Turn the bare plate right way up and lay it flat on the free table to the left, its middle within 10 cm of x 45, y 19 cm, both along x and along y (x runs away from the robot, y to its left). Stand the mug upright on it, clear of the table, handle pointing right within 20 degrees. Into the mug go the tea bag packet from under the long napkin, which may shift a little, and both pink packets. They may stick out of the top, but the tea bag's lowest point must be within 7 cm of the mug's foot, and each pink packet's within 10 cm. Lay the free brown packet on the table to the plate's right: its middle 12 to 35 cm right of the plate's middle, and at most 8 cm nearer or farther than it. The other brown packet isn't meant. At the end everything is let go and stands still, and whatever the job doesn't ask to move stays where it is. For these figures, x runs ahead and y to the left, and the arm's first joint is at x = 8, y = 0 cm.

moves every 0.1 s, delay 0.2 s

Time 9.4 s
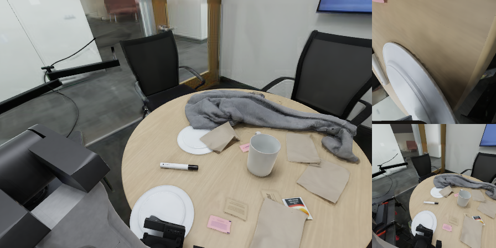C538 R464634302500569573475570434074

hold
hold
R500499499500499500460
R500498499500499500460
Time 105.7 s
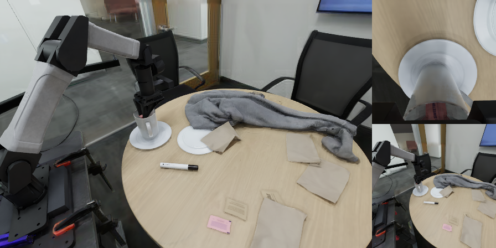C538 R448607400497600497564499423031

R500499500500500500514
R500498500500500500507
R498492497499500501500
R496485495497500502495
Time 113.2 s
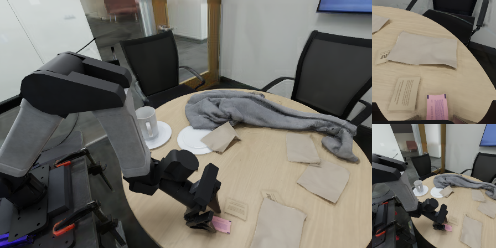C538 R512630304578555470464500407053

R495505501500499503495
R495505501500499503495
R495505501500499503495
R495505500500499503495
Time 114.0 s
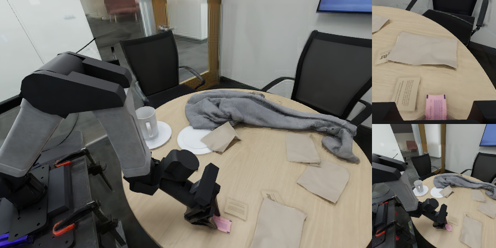C538 R512630304578555470464500407032

R499498500500500500495
R504491500500500498495
R509482501501500495495
R514473501501500492495
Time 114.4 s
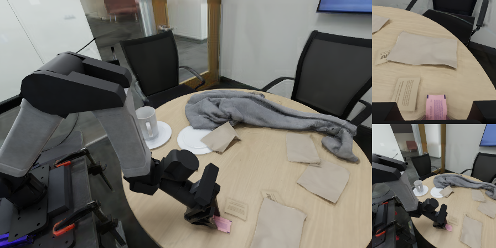C538 R512630304578555470464500407031

R519463501501500490509
R524452502501500487500
R523446502501499487500
R521442503501499488500
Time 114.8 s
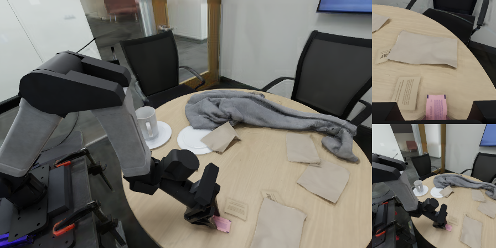C538 R512630304578556471465500406030

R507448505500498495500
R495455507499497502500
R485457510498495507500
R479457513497494510500
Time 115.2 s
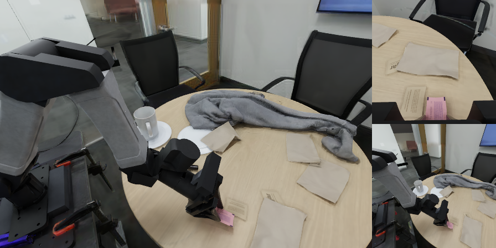C538 R513620305579555472466501406031

R476456519497493511500
R474457524497491511500
R471461530498490512500
R470463533498489512500
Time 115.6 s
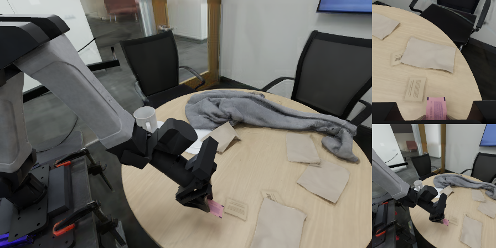C538 R506610308572565474470495405031

R469464541498487512500
R470462548498486512500
R470463553499485512500
R469466555499485512500
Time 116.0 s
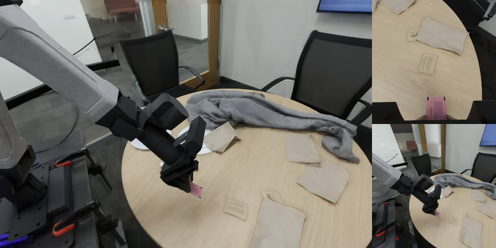C538 R494604319561577481484488402031

R466468556499486513500
R463469556499486514500
R463465559500486515500
R462464560501486515500
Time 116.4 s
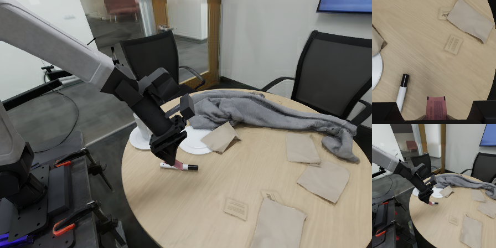C538 R482598336547587488506483402031

R459467563501485517500
R455471564500484519500
R451475568500482521500
R450477571500481521500
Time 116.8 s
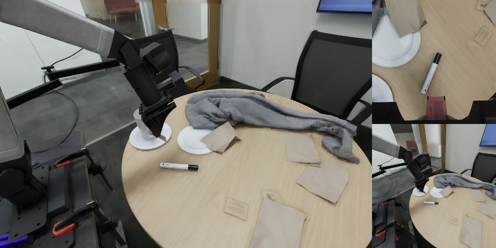C538 R470588356532595494527484405031

R452483573501481521500
R454489574502481520500
R465495563503484515500
R474498554504487511500
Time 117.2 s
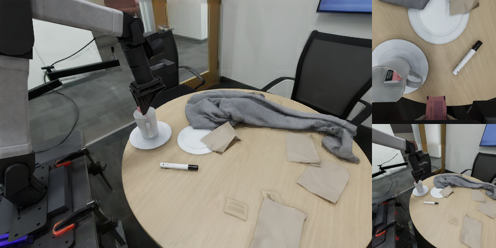C538 R456584380510599495551490414031

R487496539505491505500
R497495532506494500500
R503494521507496498500
R505493516507497496500
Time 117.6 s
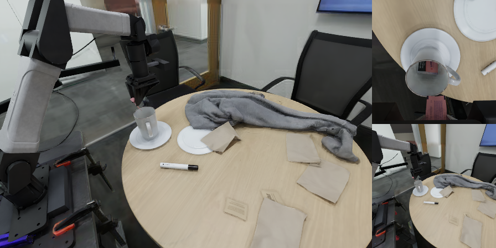C538 R447586395496600494562498422031

R506494514507498496500
R507494515507498495500
R508495515508498495500
R508495516508498495500
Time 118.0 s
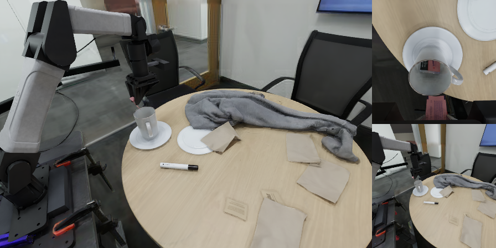C538 R446586396495600493563498422031

R508495515507499495500
R507494513507499496500
R505495510505499497500
R502496505503500498500
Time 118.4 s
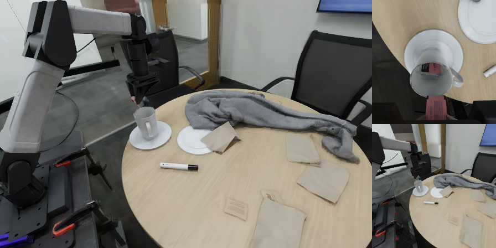C538 R447585397496600496563499423031

R500496502
R500496501
R499496500
R499496499
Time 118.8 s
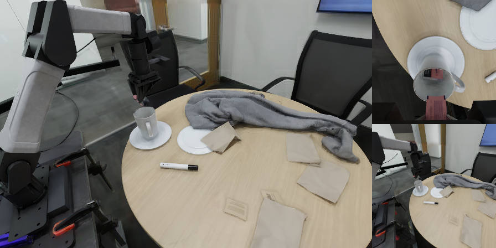C538 R448585399498600499564500423031

R499496499
R499496499
R499497499
R499499498
R499500498
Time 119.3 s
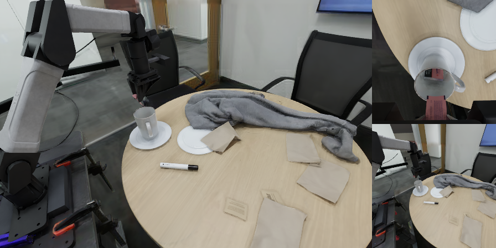C538 R448584400499600500564501423031

R499501498
R499501498
R499501498
R499501498
R499501498
R500501498
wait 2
R499503499
R498504499498500501500
R498510503
R498515507
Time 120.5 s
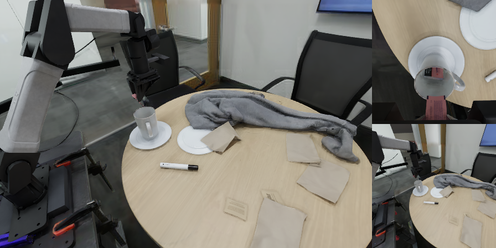C538 R448584399499600499563501423031

R500528509
R504540510501499499500
R505551507
R504556503498500500500
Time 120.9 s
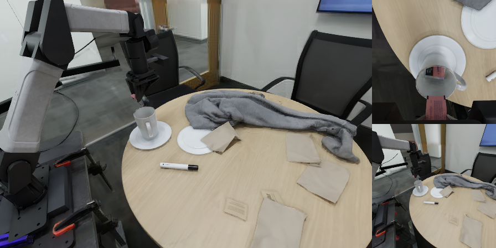C538 R447585400499600500564501423031

R504554504
R504551504499500500500
R502542501498500501500
R501535499
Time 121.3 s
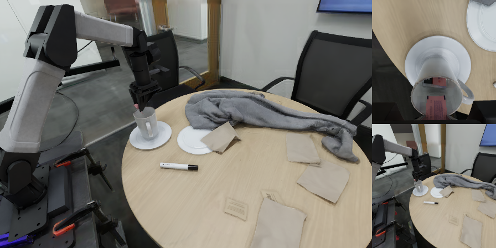C538 R447597400498600499564500423031

R501526499
R501521499
R502517501
R502516501
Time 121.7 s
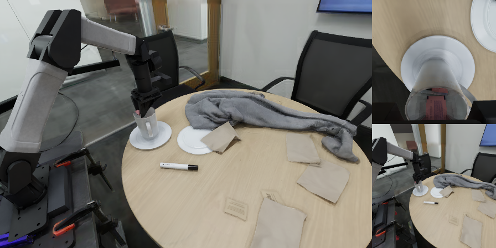C538 R446603399498600498564500423031

R502516500
R501515499
R501510499
R501504500
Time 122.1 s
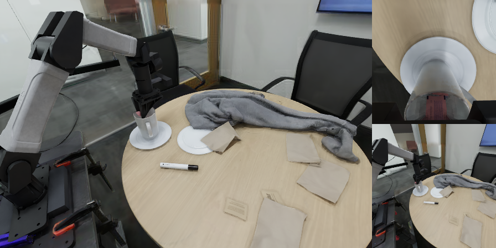C538 R447605400497600498564500423031

hold
hold
hold
hold
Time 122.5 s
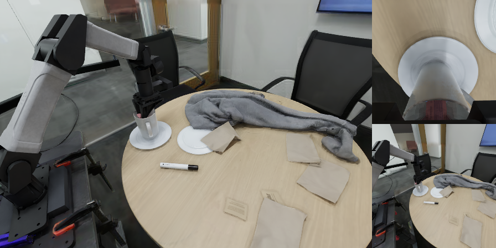C538 R447607400497600497564500423031

R500498500499499500514
R500498500499499500508
R499491497498500501500
R497484494496500502500
R499466498498500502500
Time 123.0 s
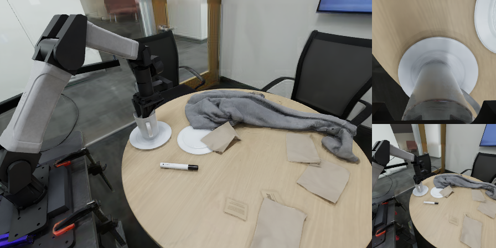C538 R447607400497600497564500423039

R501451503500499500500
R505446507504500497500
R506446507507500495500
R516449493509505490500
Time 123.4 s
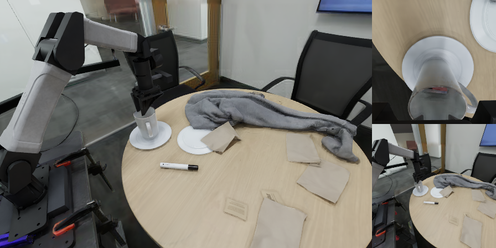C538 R447599401497600497564499423038

R528448483510510485500
R548456463510519479500
R568468448510528475500
R577485436508532474500
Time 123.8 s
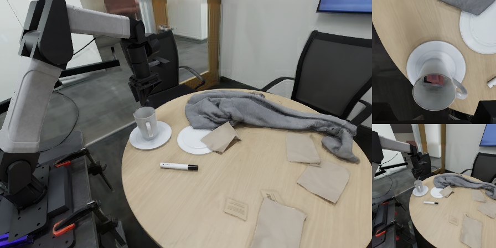C538 R450587399504600503561499421038

R580495435507532474500
R577504440507530474500
R575508443508528473500
R573515443507528474500
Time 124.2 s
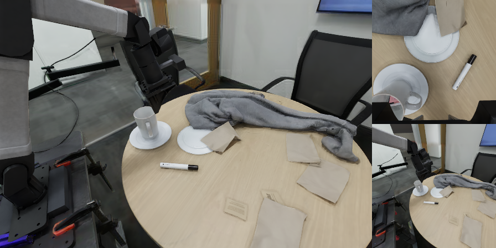C538 R471585376525597501532492406038

R573520442506527474500
R573520441506527474500
R572519440505527474500
R570521440505526475500
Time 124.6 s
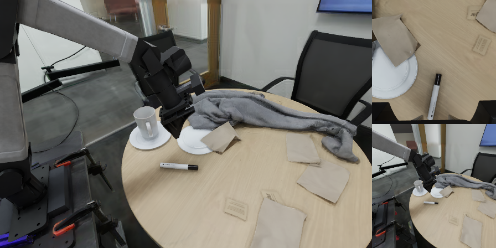C538 R489594353542591492502491400038

R566526439504525477500
R556531443503521482500
R550533446502517486500
R542533456501510491500
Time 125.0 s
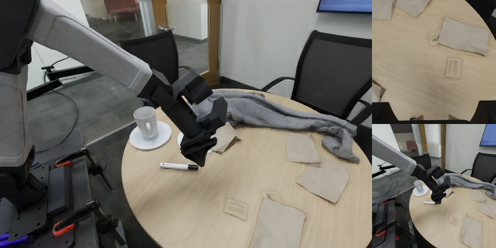C538 R507604332555581481473496404038

R537532463500505494500
R531521474500502495500
R525512483501500496500
R517501493501499496500
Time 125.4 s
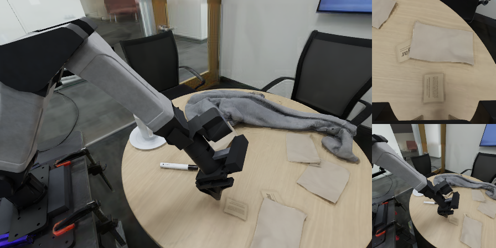C538 R516618316554579473459496409038

R514496499501498496500
R510494501501498497500
R508495501501498497500
R508496501501498498500
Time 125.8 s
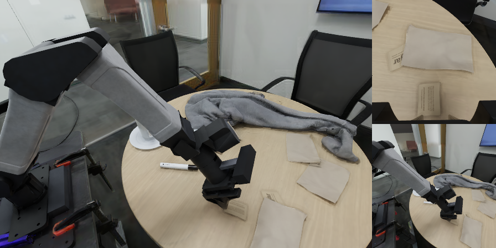C538 R519621313555578472458497409038

R507496501
R506496500
R504498499
R501499499
